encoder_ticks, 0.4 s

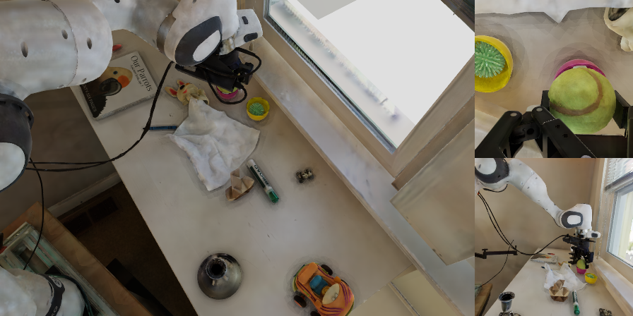R joints 7 20 -6 -105 4 133 -14, 672 19 49, 14 2 -99, -23 97 -2, 62. Camera 234 -392 812, 33 30 -90, 65 -76 -1
2131,2271,1975,855,2093,3560,1890,62

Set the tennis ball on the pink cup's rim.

2116,2221,1989,749,2147,3701,1838,47
